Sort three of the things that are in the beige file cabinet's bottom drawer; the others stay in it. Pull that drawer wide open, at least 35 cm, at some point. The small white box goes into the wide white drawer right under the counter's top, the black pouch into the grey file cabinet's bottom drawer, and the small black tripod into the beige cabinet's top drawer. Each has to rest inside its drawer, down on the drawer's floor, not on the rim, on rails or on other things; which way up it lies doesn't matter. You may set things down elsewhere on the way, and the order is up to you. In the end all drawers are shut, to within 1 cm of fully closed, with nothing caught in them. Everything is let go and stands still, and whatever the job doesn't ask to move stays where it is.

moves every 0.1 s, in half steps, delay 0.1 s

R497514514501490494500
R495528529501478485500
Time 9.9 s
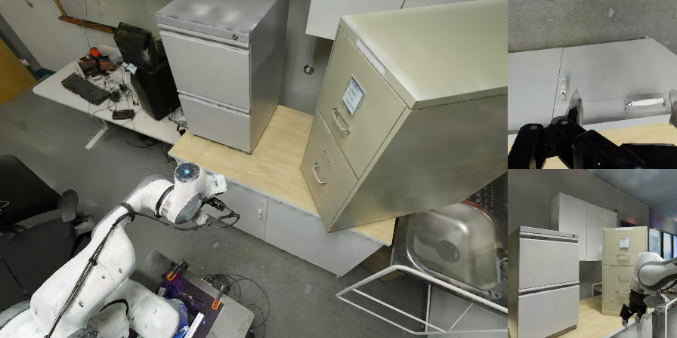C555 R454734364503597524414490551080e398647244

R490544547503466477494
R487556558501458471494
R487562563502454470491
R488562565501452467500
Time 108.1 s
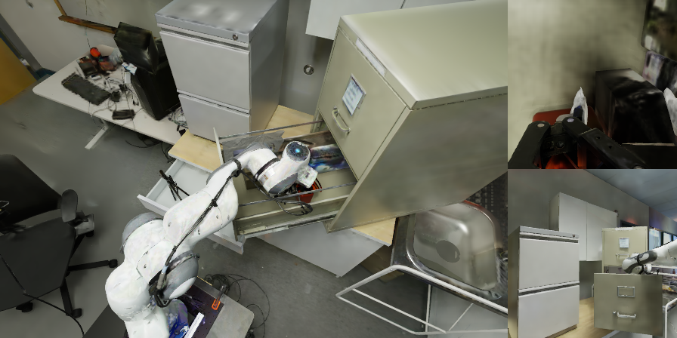C555 R533733387506596527477475594073e441653291

R500510500499500502476
R500512500498500504460
R500520491497500505460
R501526485496502507460
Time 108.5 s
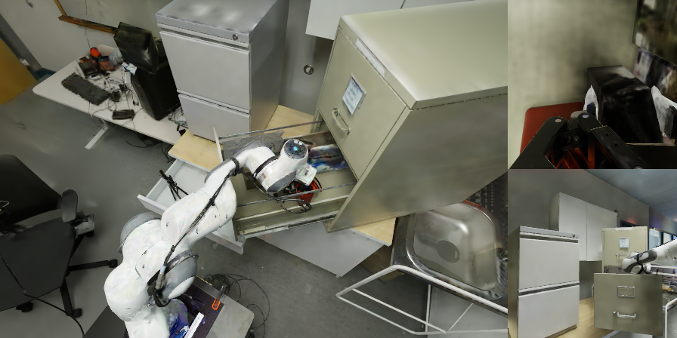C555 R533731389508596528476474593049e441652291

R502528483496502507460
R503524486496502507460
R503520486496502507460
R503518486496502507460
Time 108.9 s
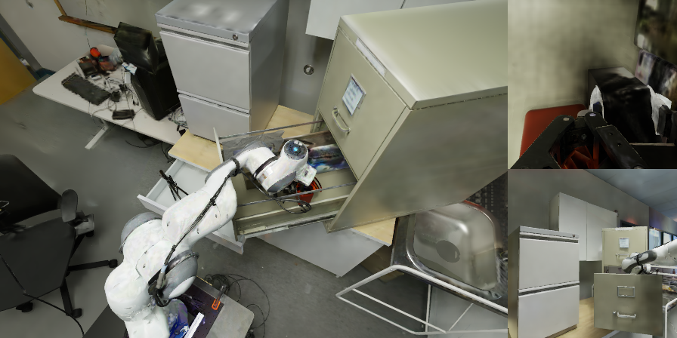C555 R533732389507596528476474594042e441652291

R503518486496502507490
R503518486496502507490
R503518486496502507490
R503518486496502507490
R503518486496502507490
R503518486496502507490
R487512480496502507490
R472506475496502507490
R457496470496502507490
R445490466496502507490
R441484466497502505490
R452484472497502505490
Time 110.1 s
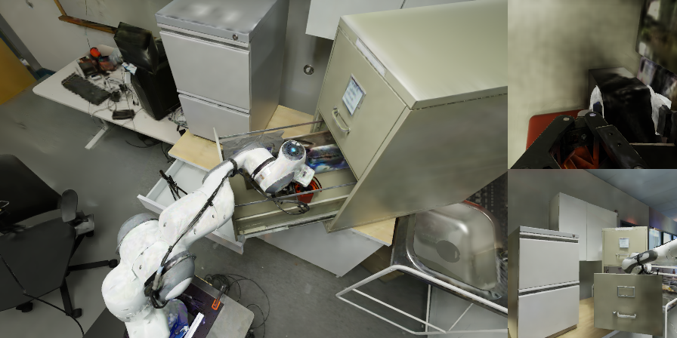C555 R530732387507596527475475594042e439651289

R446472469499504506490
R440458468500504504490
R448458474502504505490
R456460481
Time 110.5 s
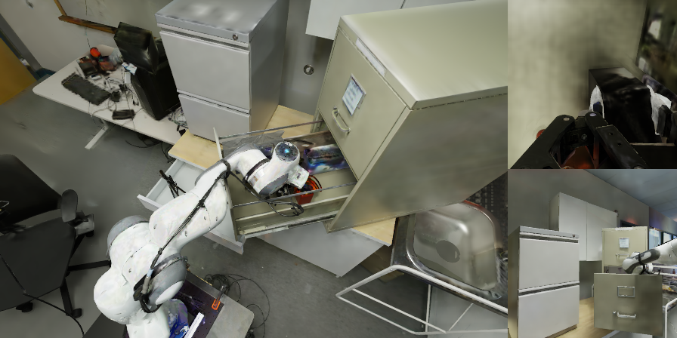C555 R525732384507596526475476594042e435649287

R468464489502502505490
R476468495502502505490
R481470497502502505490
R483470498504502506490
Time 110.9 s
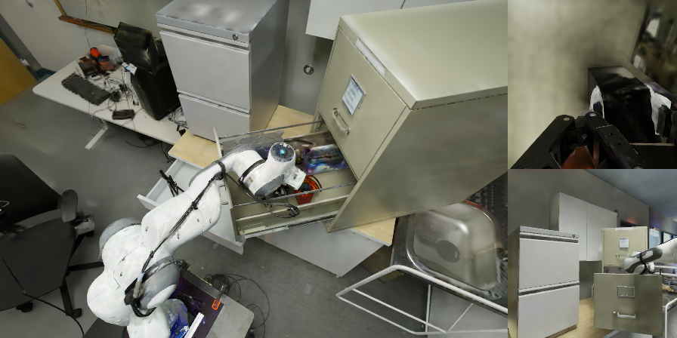C555 R522730382507596525475477594042e432648285

R485470499503502504490
R491476500
R498484499
R504496500
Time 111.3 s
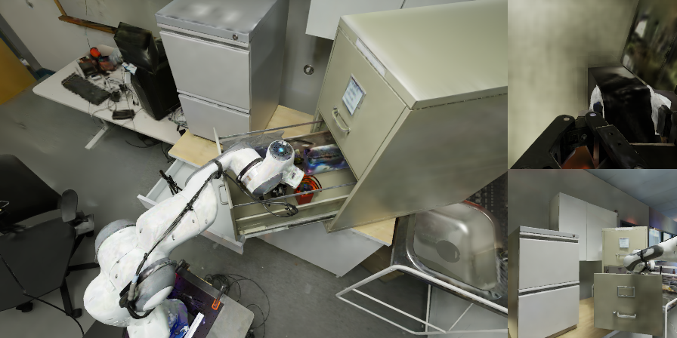C555 R519727382505596526476476594042e430647284

R506502501
R508506502
R508504502
R507504504
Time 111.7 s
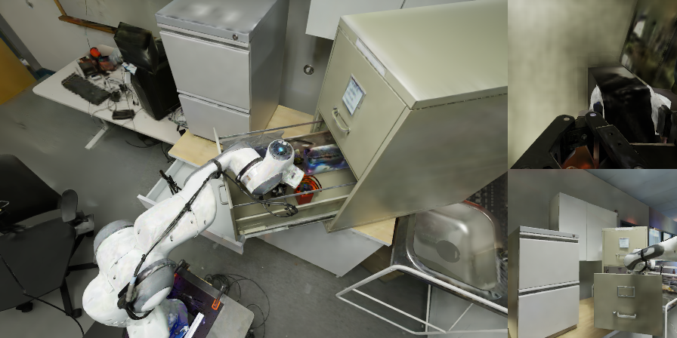C555 R519726382505596526477475594042e430647284

R507504504
R504504504
R504504504
R504502504
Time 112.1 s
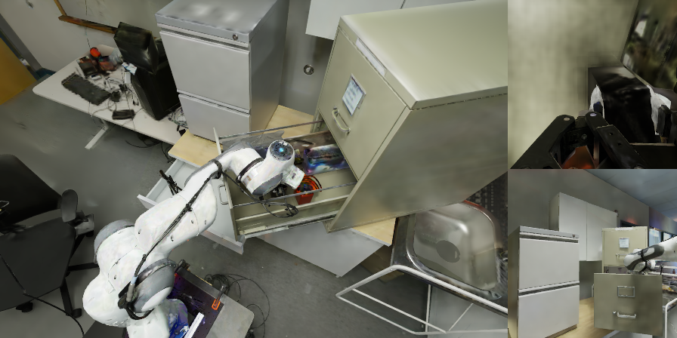C555 R519727382505596526477475594042e430647284

R504500504
R504498504
R504498504
R504498502
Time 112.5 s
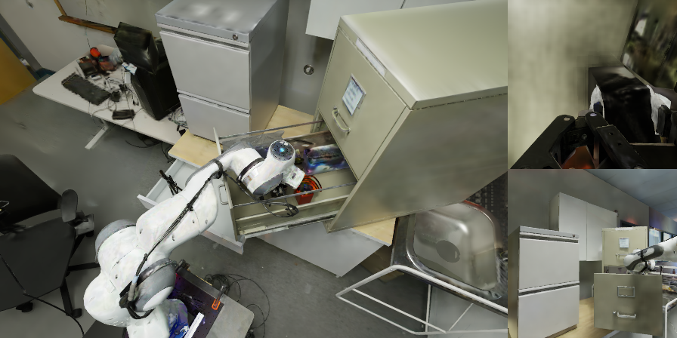C555 R520727382505596526477475594042e431647284

hold
hold
hold
R483466503500498500490
R468432506501494498490
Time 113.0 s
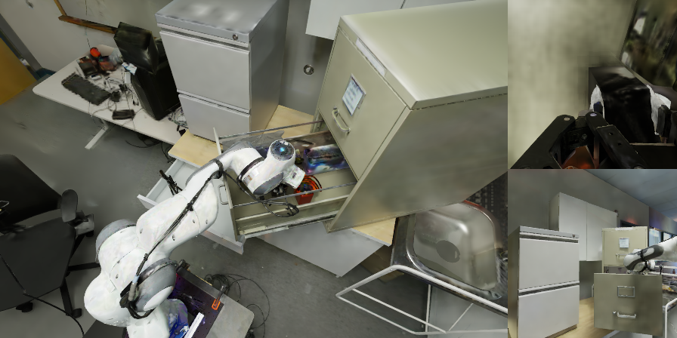C555 R520726383505596527477475594042e430647284

R453390501500492496490
R440360491501492494490
R430342483502494492490
R425338481502494492490
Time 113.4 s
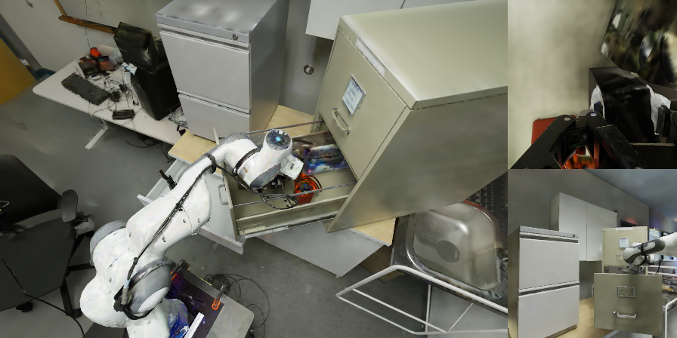C555 R517713385507596529473474593041e427646282

R418344486503494490490
R413352495503494490490
R433400496501498494490
R459446493
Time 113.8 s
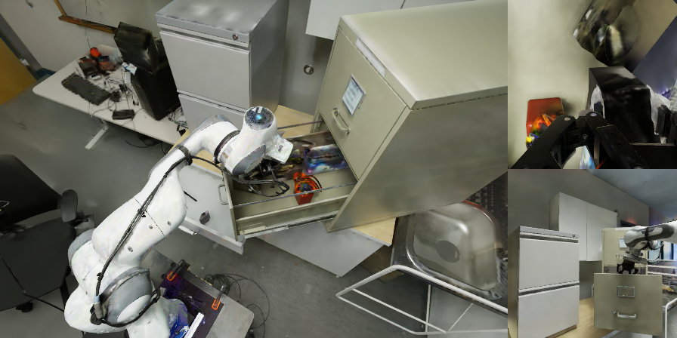C555 R506689385511594532468473591041e420644278

R481486488
R495506487
R499510488
R499508488
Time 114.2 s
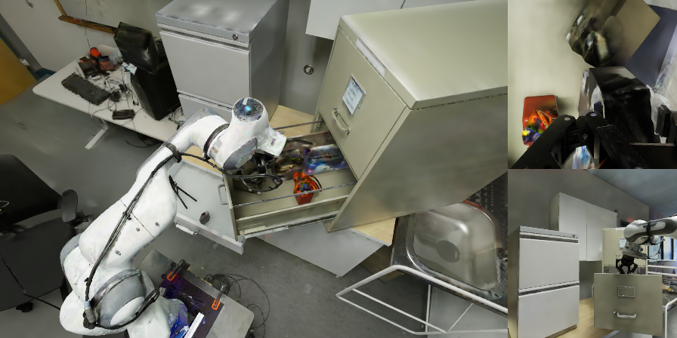C555 R503684385512594533467472590041e417644277

R498506490
R497502492
R497500496
hold
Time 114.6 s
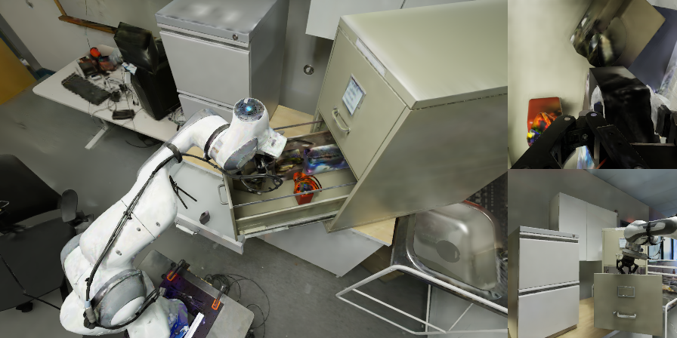C555 R503685384511594531468474591041e417644277

hold
hold
R474458503502498496490
R452416507506496492490
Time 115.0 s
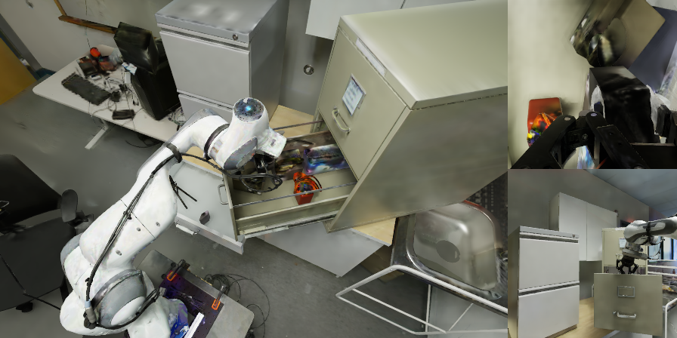C555 R503685384511594531468474591041e417644276

R429378512508494488490
R414356511509492487490
R408354510509492487490
R407360512511492487490
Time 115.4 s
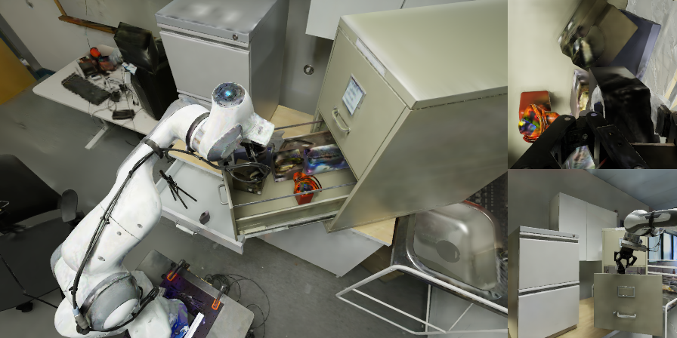C555 R493669386515593535464472589041e413643274

R403374512510492489490
R395386513508492488490
R396418511504492491490
R398446512503492495490
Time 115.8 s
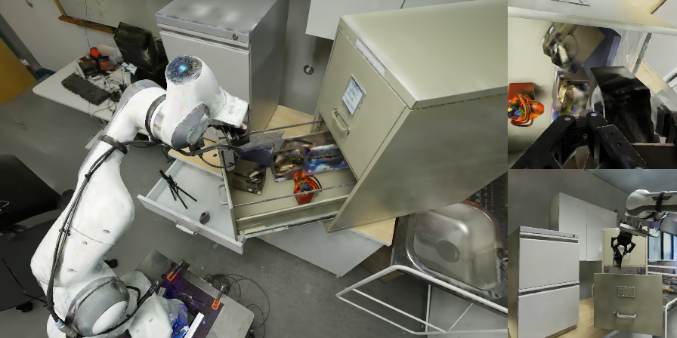C555 R478650387519590540459470586041e408643271

R403470510502492496490
R433484509501494498490
R433500509499494497490
R427514509
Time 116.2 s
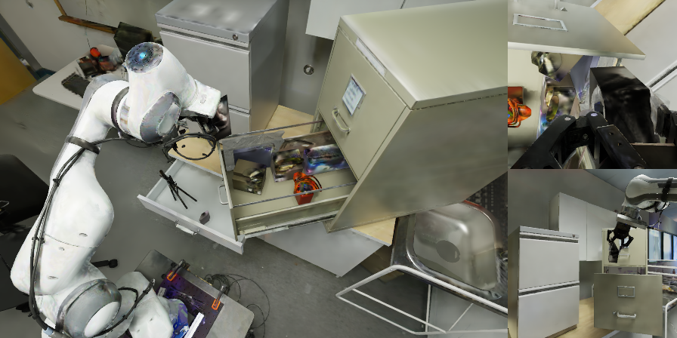C555 R464644388519589542455470584041e403643269

R413526509498494499490
R428526507
R430538506498496499490
R434552508498494499490
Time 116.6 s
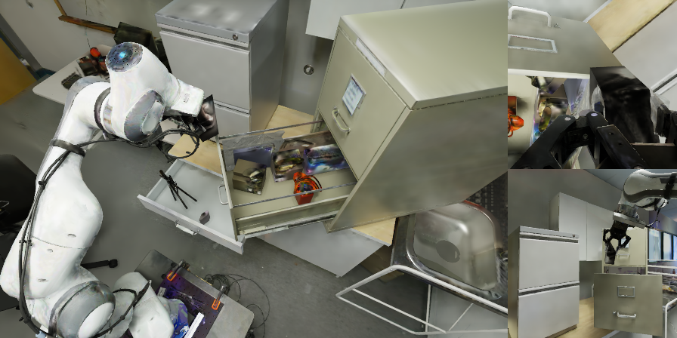C555 R453646389518589541453471583040e400644266

R431564513497494501490
R446554516
R456564521502496501490
R468574524502496501490
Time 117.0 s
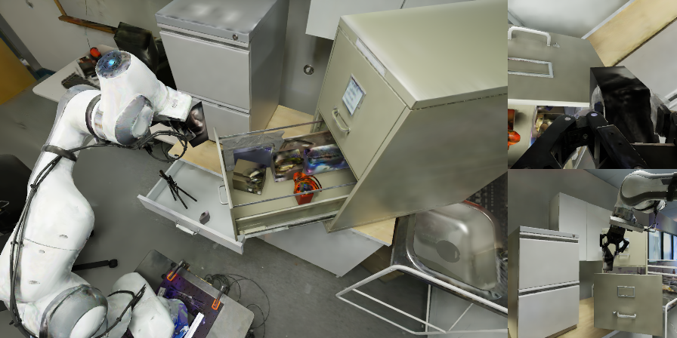C555 R444654389517591538451475583040e397644264

R471590528501494503490
R476576526
R480578526501496503490
R483582525503496504490
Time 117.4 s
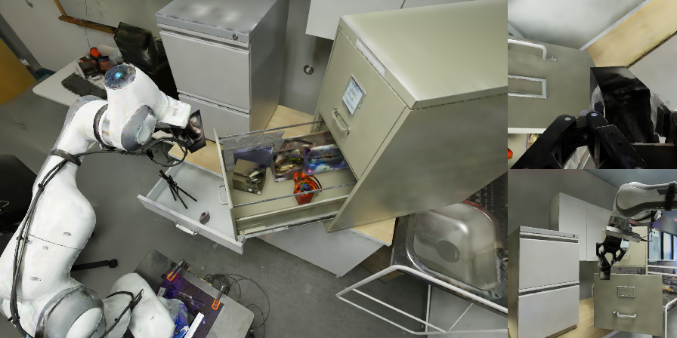C555 R440665391515592536450476583040e395645262

R484590528501496503490
R486574524
R486578524502496501490
R488580525504494502490
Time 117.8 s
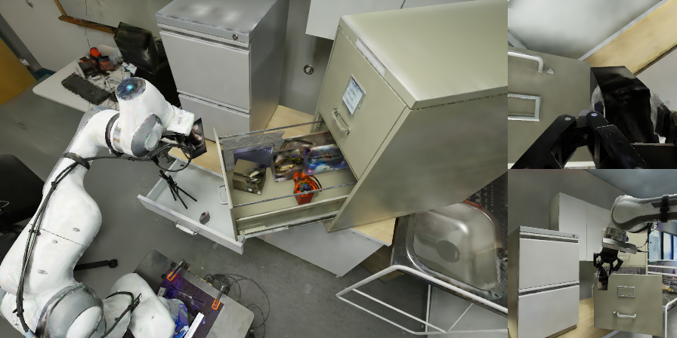C555 R439677394514593534449478583040e395645262

R489590528503494504490
R490576524503494504490
R492578525501494503490
R491582527501492503490
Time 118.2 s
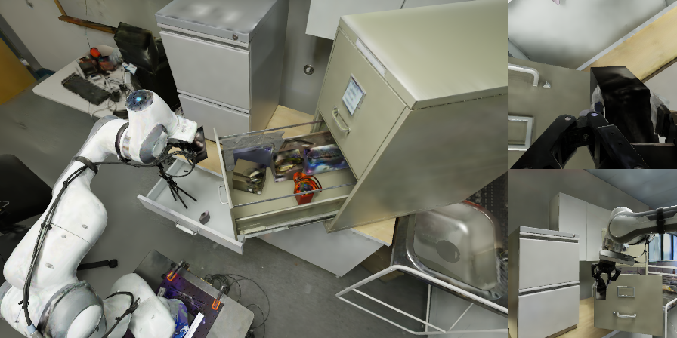C555 R438688395512594532448479583040e395645262

R491592531501492503490
R492578530504492502490
R492580530503492504490
R493584528503492504490
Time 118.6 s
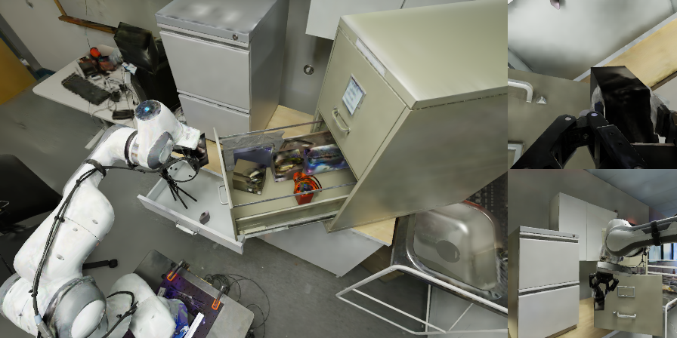C555 R437700397511595530448480583040e396644263

R493592528501490503490
R494576526503490504490
R494580526503490504490
R494582526503490504490
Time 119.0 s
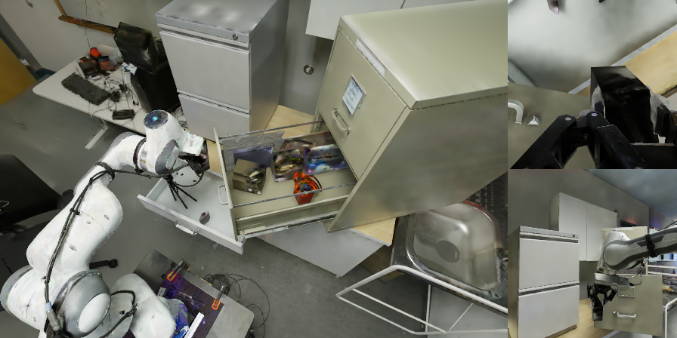C555 R436712399510595529446481582040e397644266

R494592526501490503490
R493576523504492502490
R495580524504492502490
R496582522504492502490
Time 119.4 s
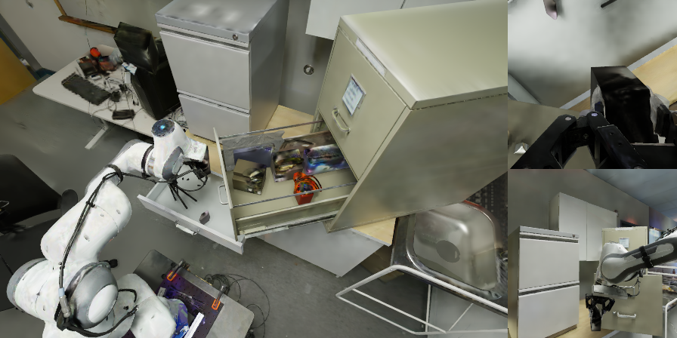C555 R436724401508596528445481581040e400644269

R496592522502490501490
R497576519502490501490
R497580519502490501490
R499582520502490501490
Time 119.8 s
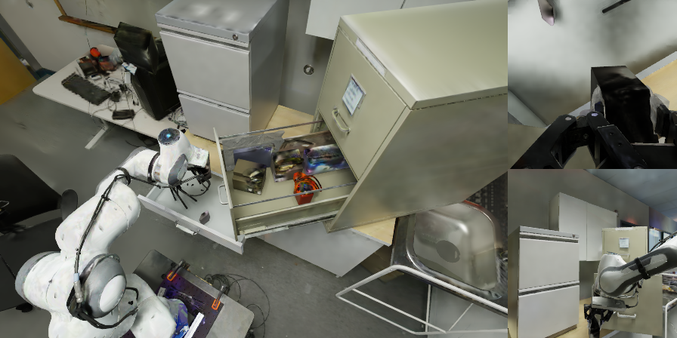C555 R435736403506596527444481581040e403643273

R499592520502490501490
R500576518503492499490
R500580518502492501490
R498584517504492502490
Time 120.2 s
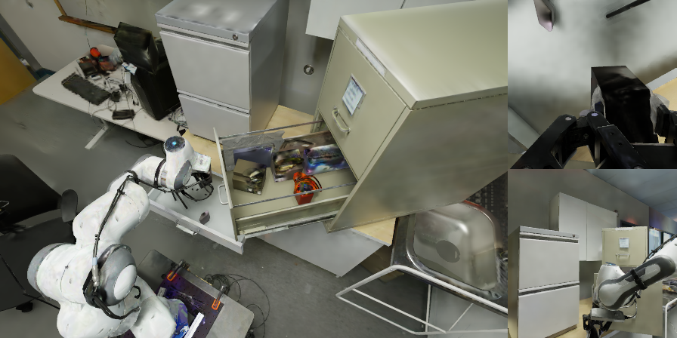C555 R434748404504597526442481580040e407644278

R498592517504492502490
R499576515504492502490
R498580513504492502490
R500582513504492502490
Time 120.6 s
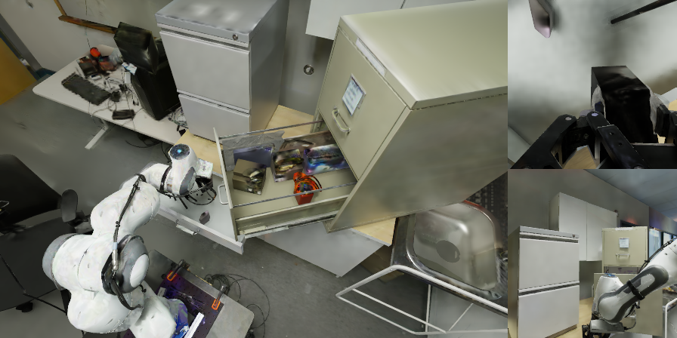C555 R434760404502597525441481578040e412645284

R498592513504492502490
R499576511504494502490
R499580511504496504490
R502582510504496506490
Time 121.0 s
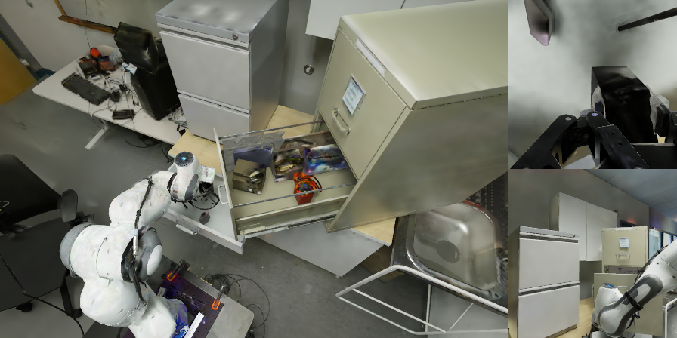C555 R433772404500597525438481576040e418647291

R505590509504496506490
R509574509504498504490
R509572509504498504490
R509566509506498505490
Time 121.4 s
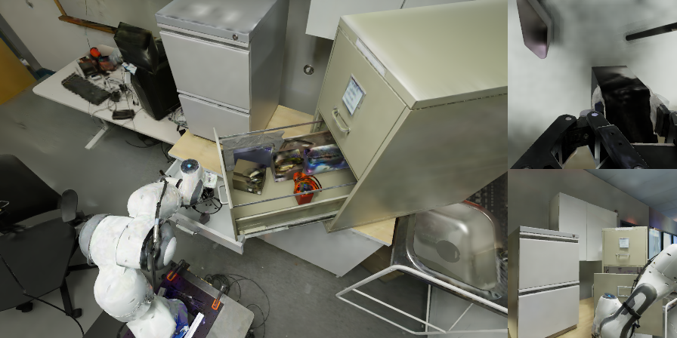C555 R433784404497597524437480575040e424650297

R507560508506498505490
R505552509504498504490
R507544508505498503490
R506534510505498503490
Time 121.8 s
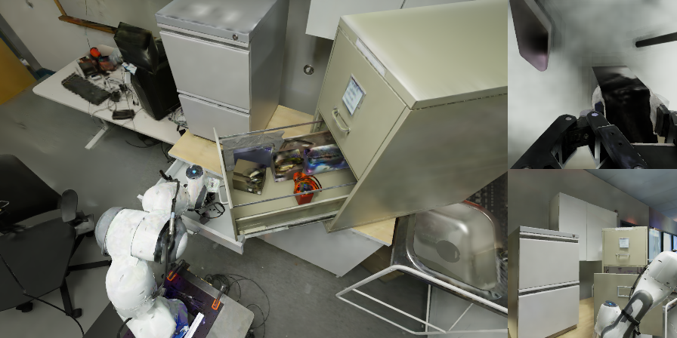C555 R433793404495597524437478575039e429653303

R505520512506498501490
R505516513506498501490
R505514513506496501490
R506514514506496501490
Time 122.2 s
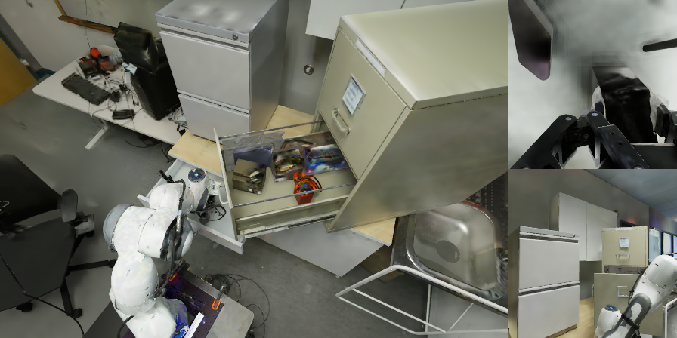C555 R433797403493597524437477574039e431655305

R506516514506496501490
R506518514506496501490
R508514515506496501490
R507508517504496500490
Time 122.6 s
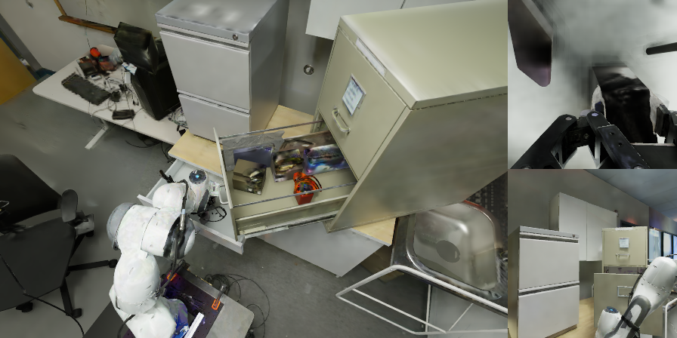C555 R433800403493597524437477574039e433656306

R507502517504496500490
R507498517504496500490
R505498516504498500490
R506498514504496500490
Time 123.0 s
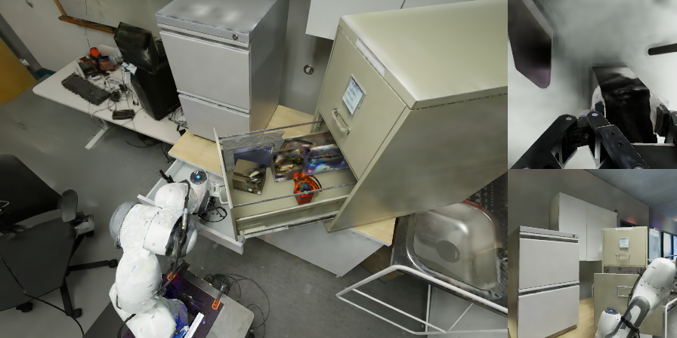C555 R433801403492597524437477574039e433657307

R505498512
R505500509
R504500506
hold
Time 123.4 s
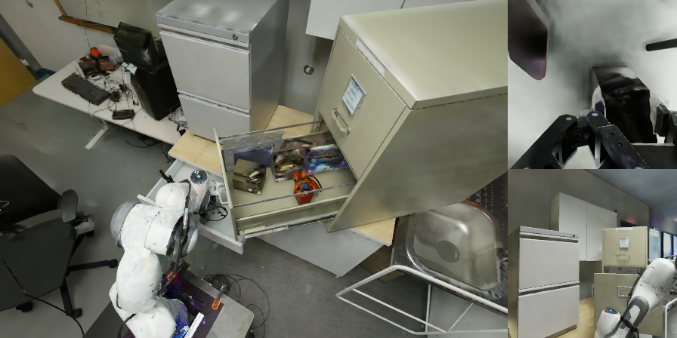C555 R433801405492596525436476573039e434657308

hold
hold
hold
hold
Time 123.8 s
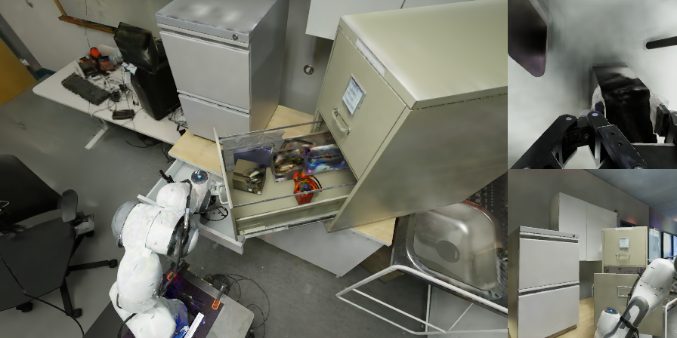C555 R434801405492596525436476572039e434658308

hold
R496498498
R496498498
R496498498500500500529
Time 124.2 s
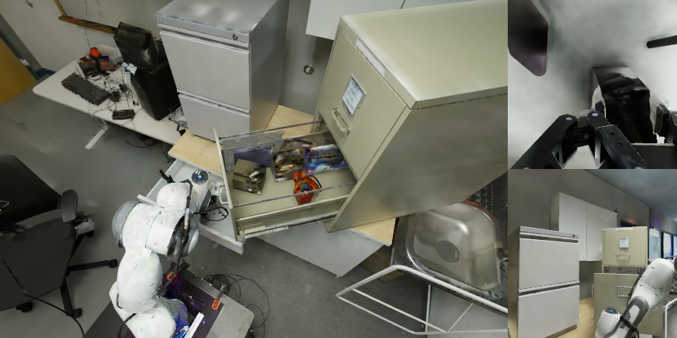C555 R434801405492596525436475573039e434658308

R496498498500500500529
R499498497500500500529
R499500497500502500523
R500500496500502500515
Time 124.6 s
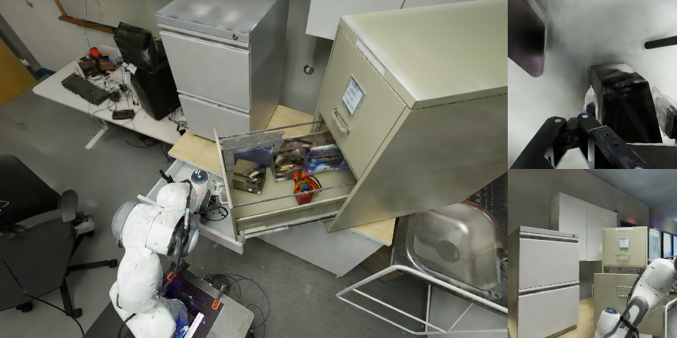C555 R434801406492596526436475572057e434658308

R500500496500502500507
R500500496
R500500496
R500500496
R500500496
R500500496
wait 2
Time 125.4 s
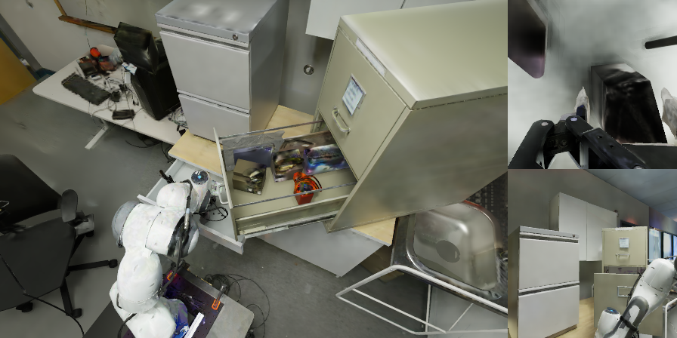C555 R434801405492596526436475573068e434658308

R503464490
R505430480
R500394473496490489500
R492374462492480480500
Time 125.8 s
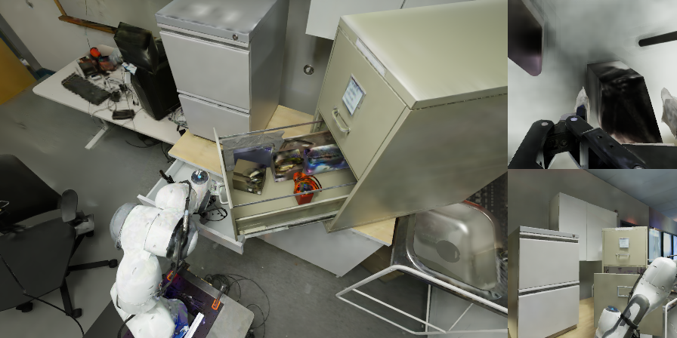C555 R434797406491596527438473573068e433656305

R490366462488470470500
R491366460485464463500
R504370460483462458500
R519372462482460455500
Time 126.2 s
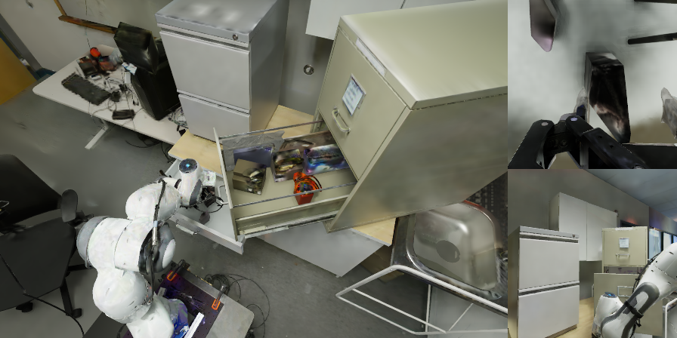C555 R432779403499597523426484566068e421648294

R527372469482460455490
R532370476482460455490
R532368480481460457483
R531366482481460457492
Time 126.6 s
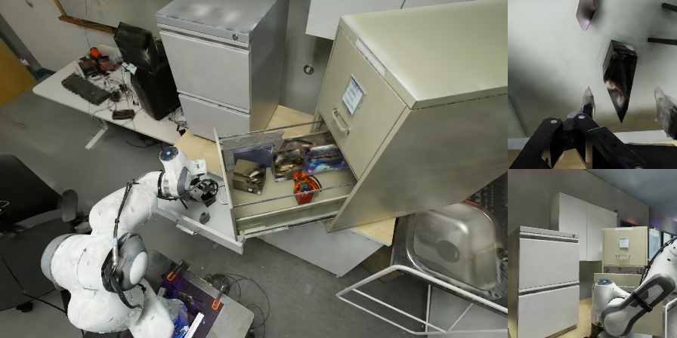C555 R435762398516597517414505551058e409644283

R531364482481460457483
R531362482481462457492
R531360482481462457484
R530360484480462455492
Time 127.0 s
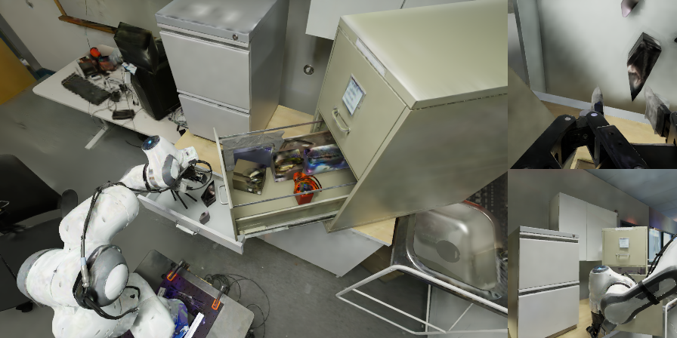C555 R439744395533593515410527534040e401644275

R530358484480462455484
R530358484479464456491
R529356486479464456484
R529354486477466455491
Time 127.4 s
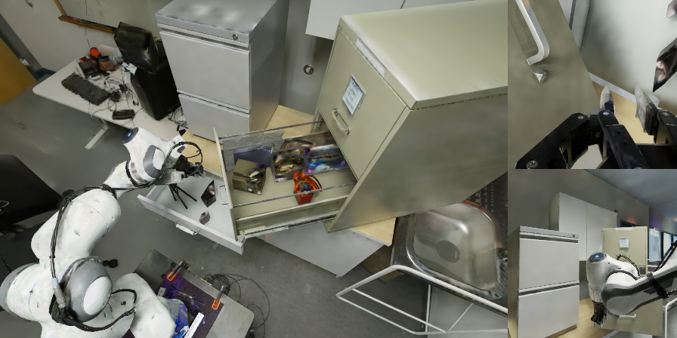C555 R443726393549586515413548515022e395644268

R533352487477466455484
R535350488477466455491
R547364494479470461487
R559380498481476466494
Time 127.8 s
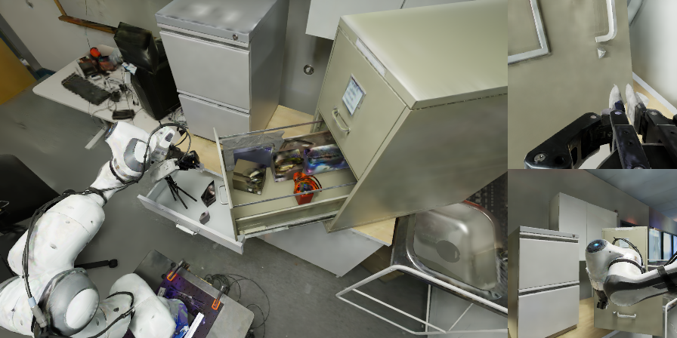C555 R447707391564575517425566496005e390646263

R557418501486484478495
R553448506488492488500
R542468510492496494500
R536476513496496496500
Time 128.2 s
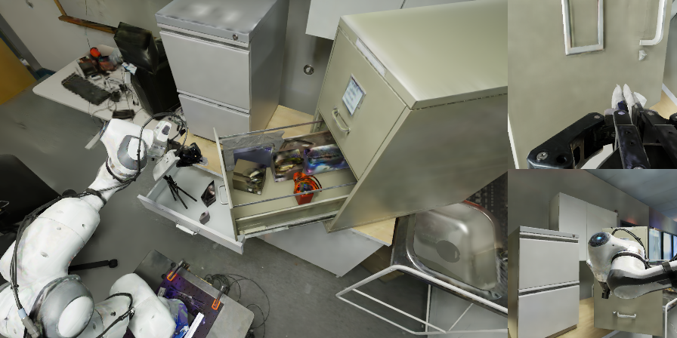C555 R454697390571568518433573487000e389646260

R534478517
R533480519
R534482521
R529482523
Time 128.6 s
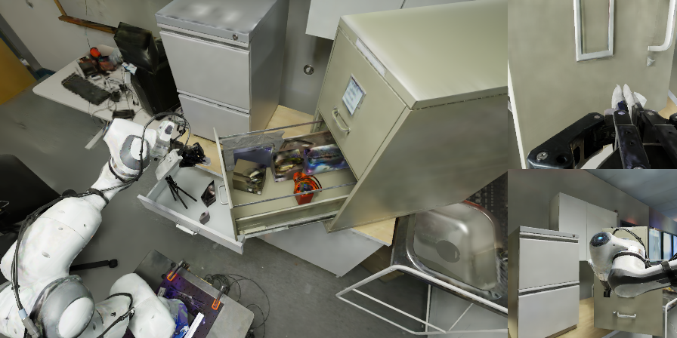C555 R457696389571568517433573486000e389646261

R523482525
R519482525
R517482524
R515482523
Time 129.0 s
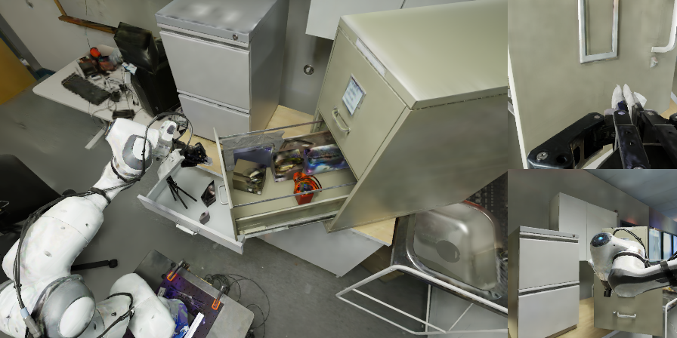C555 R458696389571568517433573486000e390646261

R516482521
R514486520
R511492514
R505496509
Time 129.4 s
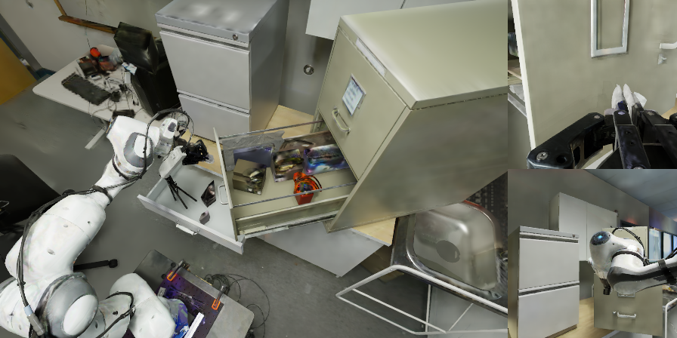C555 R460694391572567518434574485000e391645262

hold
hold
R497500496
R496500494
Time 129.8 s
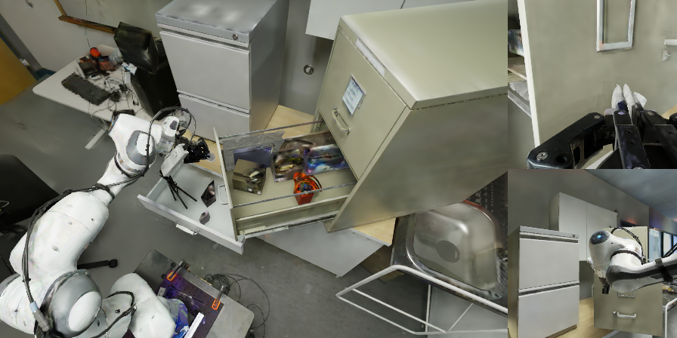C555 R460694393571568518434574484000e392645264

R496500494
R496500494
R496500494
R496500494
R496500494
R496500494
R498500495
R506502496
R514504498
R521506502
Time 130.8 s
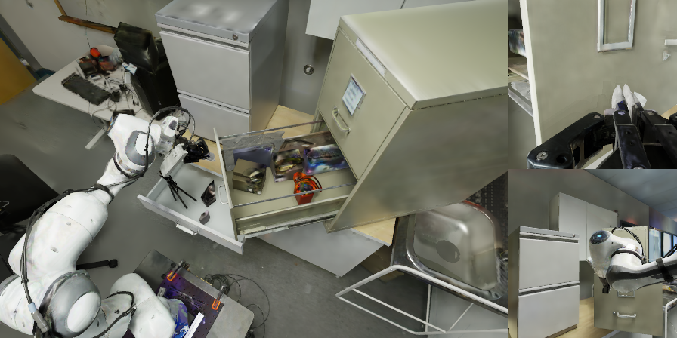C555 R460694393571567519434574485000e392645263

R528504503
R541504507
R550504511
R570506521
